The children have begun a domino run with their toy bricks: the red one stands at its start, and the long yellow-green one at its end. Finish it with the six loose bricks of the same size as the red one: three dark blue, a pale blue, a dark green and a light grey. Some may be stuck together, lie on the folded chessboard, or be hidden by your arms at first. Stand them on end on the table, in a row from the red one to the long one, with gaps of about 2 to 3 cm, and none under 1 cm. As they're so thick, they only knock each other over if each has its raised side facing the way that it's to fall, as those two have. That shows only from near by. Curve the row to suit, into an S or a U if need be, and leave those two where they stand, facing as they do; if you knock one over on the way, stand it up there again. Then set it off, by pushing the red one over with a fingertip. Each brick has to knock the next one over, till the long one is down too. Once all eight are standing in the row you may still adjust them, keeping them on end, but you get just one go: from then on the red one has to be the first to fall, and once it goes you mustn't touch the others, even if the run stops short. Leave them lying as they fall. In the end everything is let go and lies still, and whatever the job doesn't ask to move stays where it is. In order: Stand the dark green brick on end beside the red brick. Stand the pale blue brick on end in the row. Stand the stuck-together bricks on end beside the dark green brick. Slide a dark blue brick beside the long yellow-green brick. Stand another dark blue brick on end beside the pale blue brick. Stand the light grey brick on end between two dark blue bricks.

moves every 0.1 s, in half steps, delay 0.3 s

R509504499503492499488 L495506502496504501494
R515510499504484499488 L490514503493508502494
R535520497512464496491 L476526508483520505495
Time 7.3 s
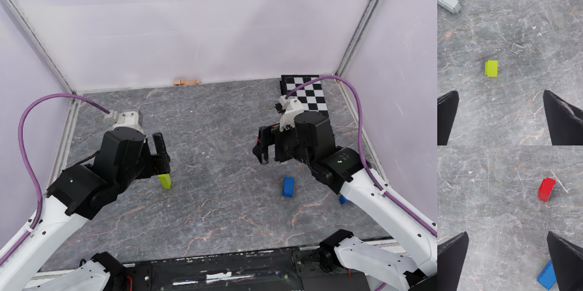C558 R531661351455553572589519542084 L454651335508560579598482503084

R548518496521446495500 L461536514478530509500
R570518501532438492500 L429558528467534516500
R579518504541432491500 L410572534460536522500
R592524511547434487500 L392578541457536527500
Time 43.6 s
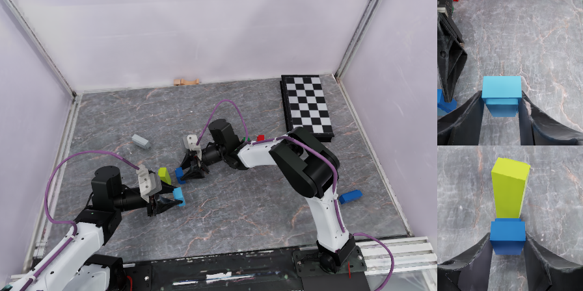C558 R464696345407523471469498595034 L470680320594521528529499404031

R506512494
R506510496
R503506497
hold
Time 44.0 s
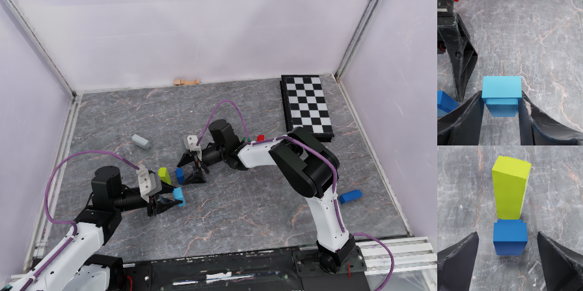C558 R465697344407524470469499595063 L470680320594521528529499404031

hold
hold
hold
hold
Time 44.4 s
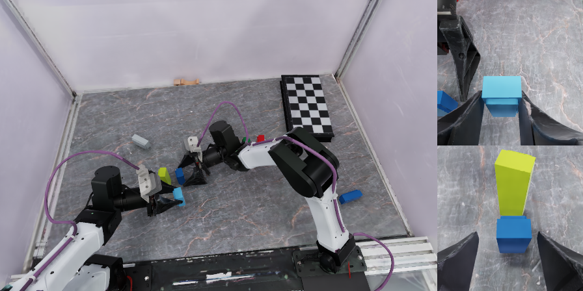C558 R465698344408524470469500595063 L470680320594521528529499404031

R510486501
R520472503499500497500
R545456516499512491500
R567436526501524485500
R602428536508554477500
R625434542512578470500
R641462526508590460500
R646484519500596458500
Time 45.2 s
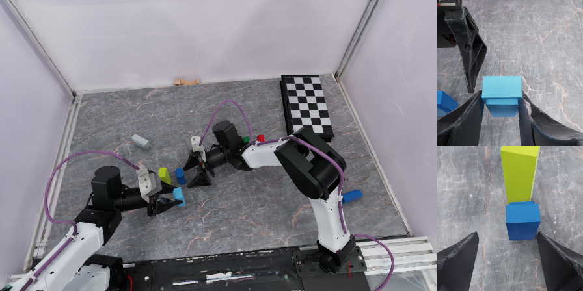C558 R473695344407530477478506597063 L470680320594521528529499404031

R650500514492598455500
R654510508487598453500
R654510501482598455506 L510490525502494501490
R654510495479598457506 L519482549506486502490
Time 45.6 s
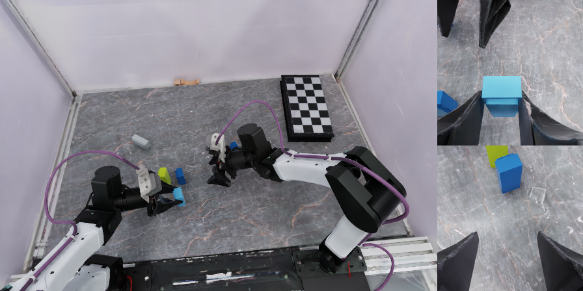C558 R493690343413547515519503598063 L470680320594521528529499404031

R650506489475596462505 L541472595509474499490
R648502484474594465500 L559466629511462498490
R646502481471594469500 L577476648511458493490
R646502477469592472500 L585484657512458491490
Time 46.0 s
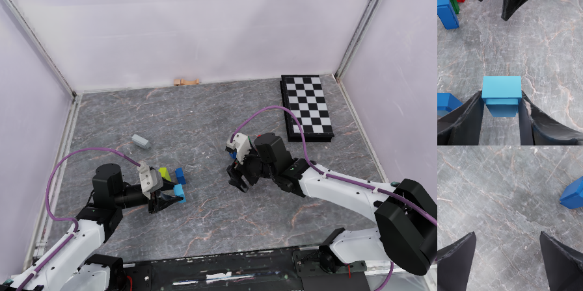C558 R515690342440566546563503578069 L473679327592522532533501406031

R643498480468592476500 L582498646512462489490
R637488484469592481500 L576510633510466489490
R633480489469592485500 L563516609510472489490
R630478486468590489500 L559520593510476491490
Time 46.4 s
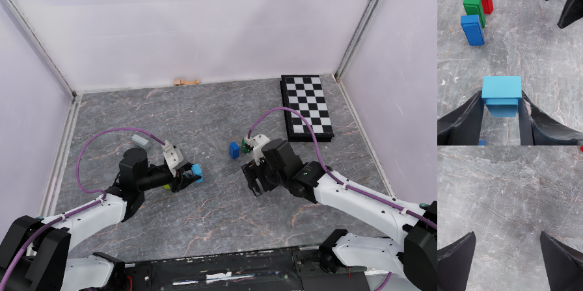C558 R531693337467579551586503551069 L485682345587523543544500410031

R629482484467588493500 L548516574510482491490
R627484481465584496500 L544516562507484492490
R623488482464582500500 L535514546507488492490
R621492481463580504500 L530514536506490494490
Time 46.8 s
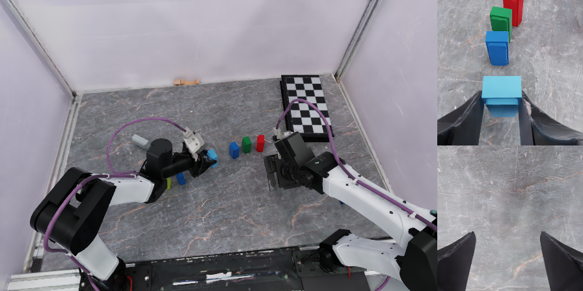C558 R549692336493589545599503510069 L495689359583522552553500415031

R615494479464580511500 L519518517504494495490
R612494478465578515500 L513522505
R609494479467578520500 L510522497501498496490
R607494480470576525500 L508522494501498498490
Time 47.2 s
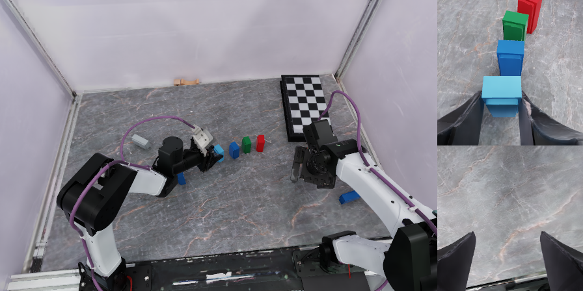C558 R569692336509596528594502465069 L498694365581521555557500418031

R606496482473576529500 L507516492
R603496483477576530500 L507508492
R599502488484570528500 L507504492
R596506493489566526500 L507504492
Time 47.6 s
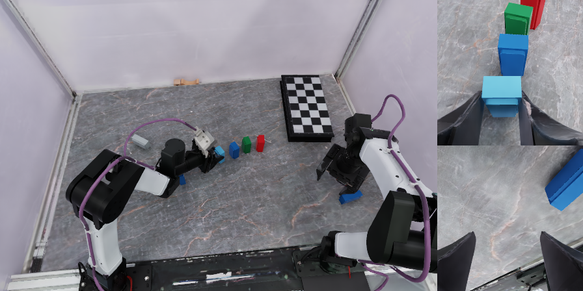C558 R588694334506599509570502428069 L498697366580521556557500418031

R572528494493550519500 L507506492
R553546495495536513500 L507506492
R524554498497518508500 L505506491
R509554499499508504500 L501508492
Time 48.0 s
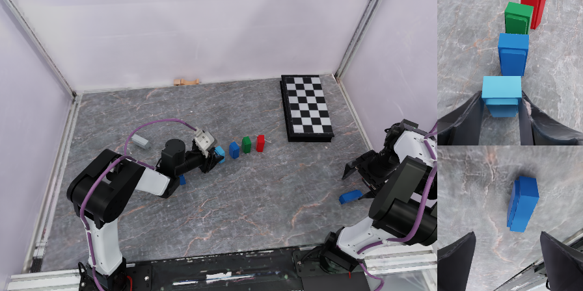C558 R606699332495600500536502407069 L499697366580520556557500418031

R496544492496504505500 L496508494
R492534487494504504500 L496508494
R495518490496504505500 L497506497
R497506490 L499504497
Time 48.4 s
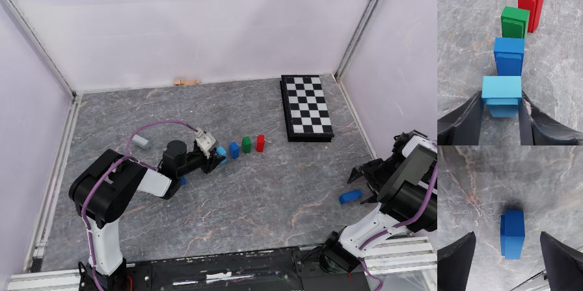C558 R608708332492600498532501405069 L500697365580519556557500418031

R498500493
R499496491
R497496490
R497496490
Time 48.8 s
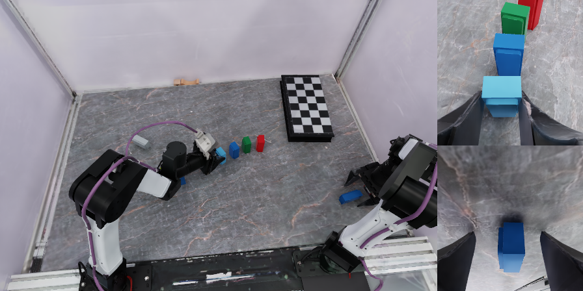C558 R607709332491600498532501405069 L499698365580520556558500418031

R497496490
R496496492
R496498494
R498498495
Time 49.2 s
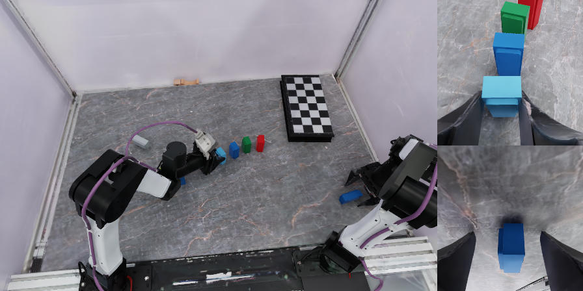C558 R608709332491600499531501405069 L499698365580520556558500418031

R497498497
hold
hold
hold
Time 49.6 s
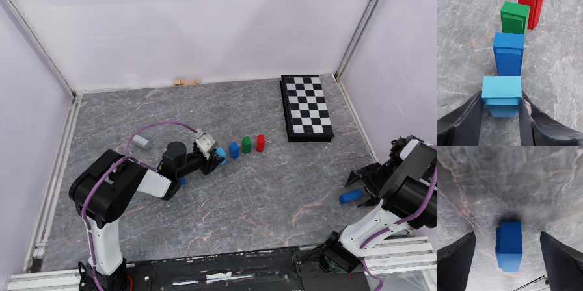C558 R607709331490600498531501405069 L499698365580520556558500418031

hold
hold
R501500503501500498460 L500504500502500501490
R501500503501500498460 L500510500504502501490
R502500501501500498460 L500512500
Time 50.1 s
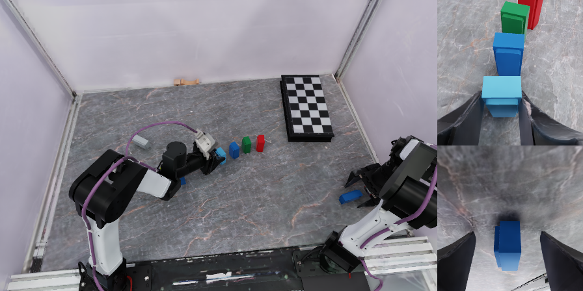C558 R607709331490599497531500405069 L499698365580520556558500418031

R502500501501498498481 L501510503
R502500501501498498486
R501500503501498498490
R501500503500498500490 L500504500
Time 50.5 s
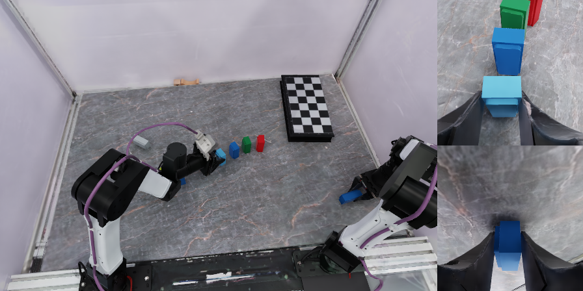C558 R607709331490599497530500405023 L499699365580520556558500418031

R502500501500500500490 L500504500
L499504497501500503533
L499504497499500502533
L499504497499500502527
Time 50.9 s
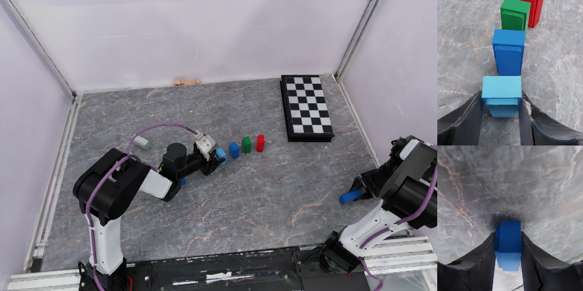C558 R607709331490599497530500405023 L500699365580519557558500418031

hold
hold
hold
hold
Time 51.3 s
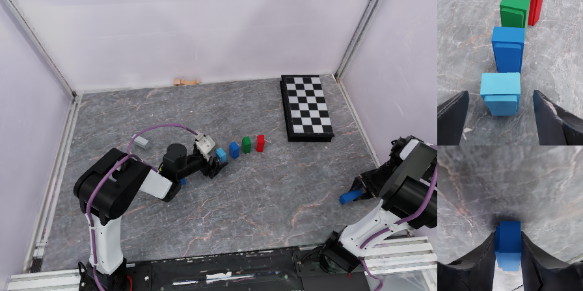C558 R607709331490599497530500405023 L499700365580519556557501418063

R496478501501498498490
R492458497499498497490
R458444500504484482490
R425434503510472465490 L502496501
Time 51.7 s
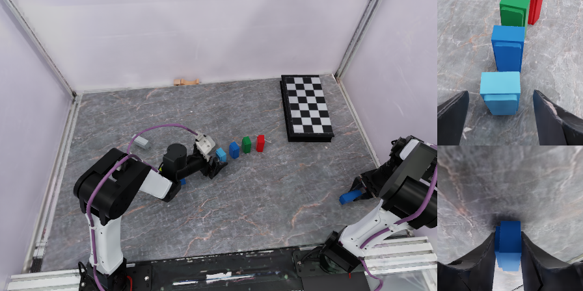C558 R607709331490599497530500405023 L499700365580520556557501418063

R388436505518460455490 L494486494499500502500
R375452494518458455490 L485476488497502501500
R387470490518464460490 L466460477492498506500
R398482490518470462490 L453440471490496505500
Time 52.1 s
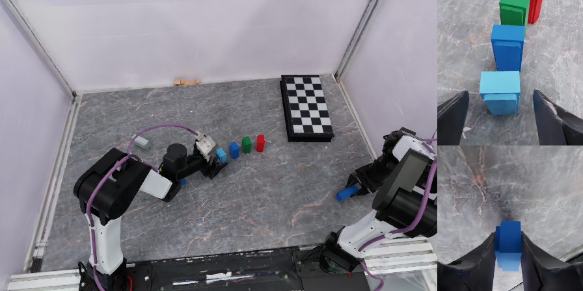C558 R597701333501600503545502411023 L499701364580521556557501418063

R408484495523472464490 L418424480488480509500
R414482504528472463490 L386428494485462512500
R412476514535472466490 L355442526482440515500
R410470526541472468490 L343454549482424515500
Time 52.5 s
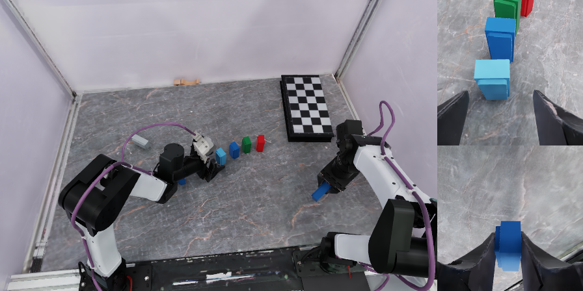C558 R575696333514598516568502427023 L495694359579525556558499419063

R396466536550466471490 L342474563478420514500
R383460548560462474490 L346480571477418511500
R356452560571452478490 L367468572483426507500
R334446569578444483490 L386454570491436501500
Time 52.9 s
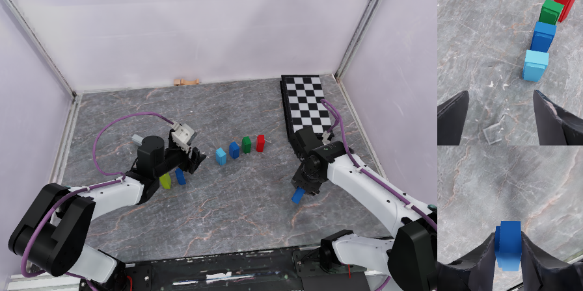C558 R554693331521591537587500451023 L473685364554535576581500442063

R320442572584440491490 L416456553498452499500
R313438574587438501490 L436460543501464496500
R321432575587438507490 L460468530502476494500
R327428571585440513490 L474468525504484495500
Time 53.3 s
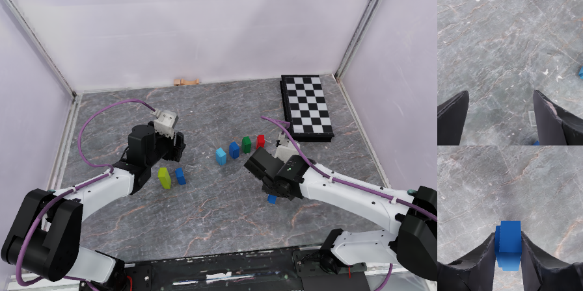C558 R532691334511578562598501481023 L459683372533542585593501464063

R356436566579446515490 L481468523506488494500
R375442560572450517490 L486468523506490494500
R392444560569454522490 L486466523506490494500
R397440557567456528490 L486466523506490494500
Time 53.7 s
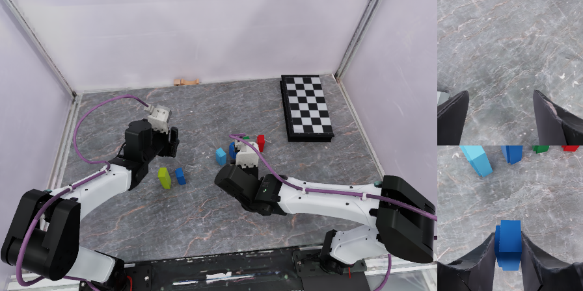C558 R507688340483554583598505517023 L456683373527544586595501469063

R406448556562456530490 L488468521508492494500
R417452556559456531490 L492480512506494496500
R435460560551462531490 L496492505
R445464555546468531490 L501492503
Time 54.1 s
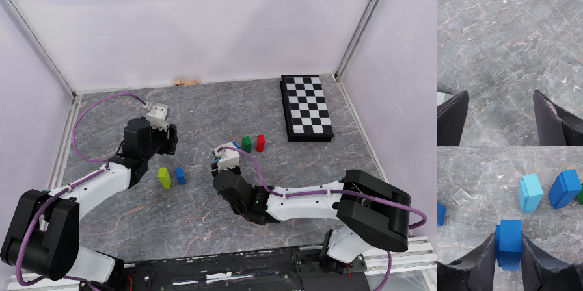C558 R493689347461532586592502540023 L455680375525542587596500473063

R461474544536476525490 L501492503
R474484531527484520490 L501494503
R487488519519490513490 L501494503
R496492511513496511490 L501494503
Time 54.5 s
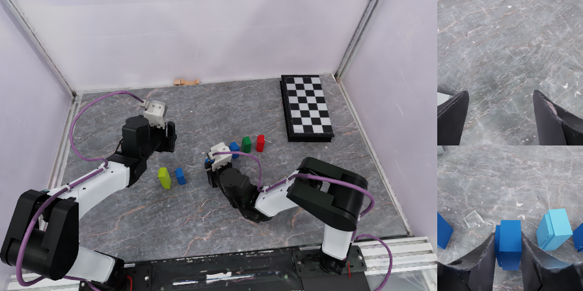C558 R487696356447518583584501554023 L454680375524542588597499474063

R498488506510498508490 L501494503
R501488504509500505490
R502488505507500505490
R502488505508500503490
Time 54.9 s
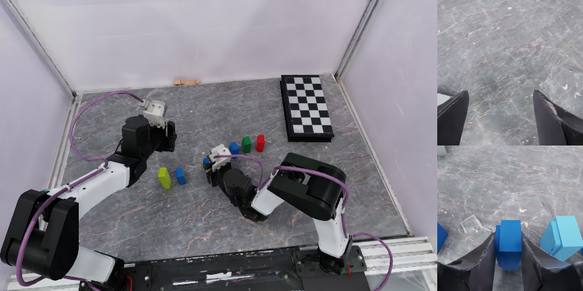C558 R486697357445513582583501556023 L454679376524541588597499474063

R503488503508500503490
R503488503508500503490
R503488503506500502490
R503488503
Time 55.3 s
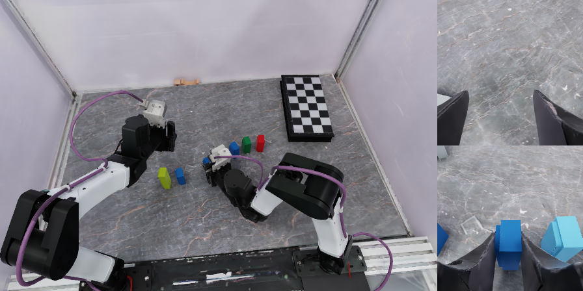C558 R486697357445513582583501556023 L454679376524541588597499474063

R504490501
R502492501
R500492500
R498494499
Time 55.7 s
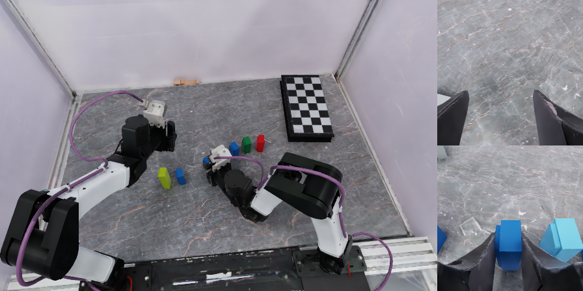C558 R486697358445511583583500556023 L454679376524541588597499474063

R498496499
R500496500
hold
hold
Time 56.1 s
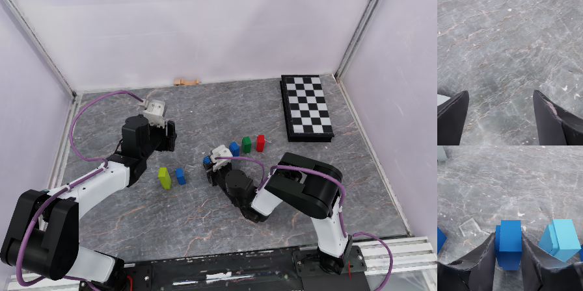C558 R486697358444511582583500556023 L454679376524541588597499474063

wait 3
R495498502500500506490 L490500503502490501506
R492498506499502510490 L479500505503478499506
R494504504497502508490 L453498513510448497505
R497514503496502505490 L431498514513424494500
R497518501 L420510510515404495500
R497518501 L418526503513396494500
R497514501 L417550494508394496500
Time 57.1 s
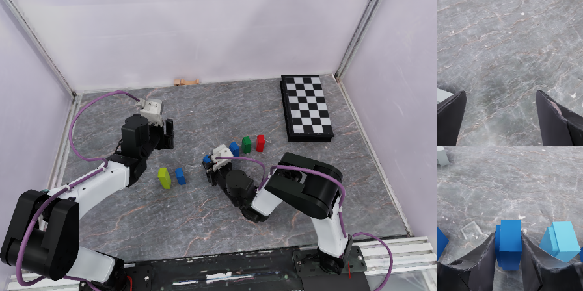C558 R486696358444509583583501556023 L447676378504535594600500496069

R497512501 L415558489504392499500
R497512501 L417554483505394504500
R497510501 L419556478504394508500
R497506503497500501521 L426560474500402511500
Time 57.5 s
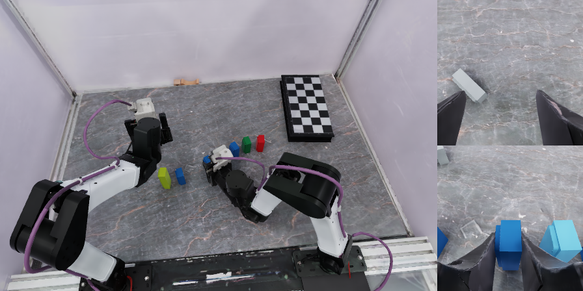C558 R486696358444509583583502556023 L439679380467531589593497536069

R497502503500500500521 L430566471497410514500
R497502503500500500517 L445566474495428513500
L457564478495444513500
R497494503 L470580477492464512500
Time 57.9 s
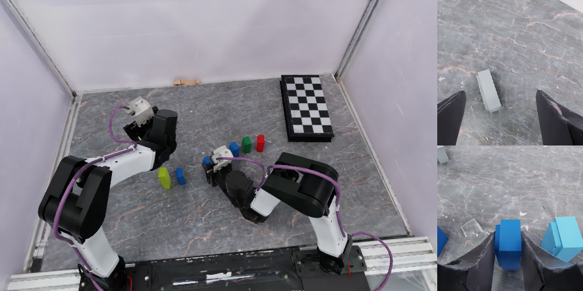C558 R486698358444510583583503556042 L430684384428528564564492576069

R497492503 L474596476489476513500
R505484493501500498500 L476602472486486514500
R514474484499502497500 L478596473486490514500
R526470467495502490500 L478578473486492514500
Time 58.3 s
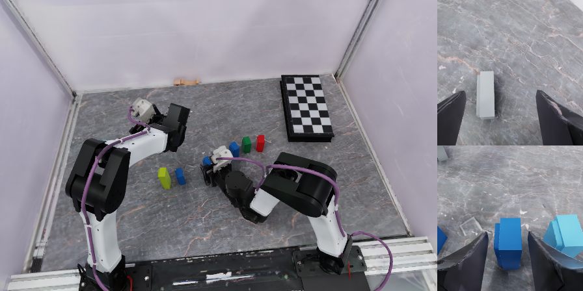C558 R485698358444510583583503556043 L429693386419528552551490585069

R540466453491502484500 L475568468486492514500
R547470425481498474500 L475558464486494516500
R541484400474492465500 L475548464486494516500
R534494372466484458500 L475540464486494516500
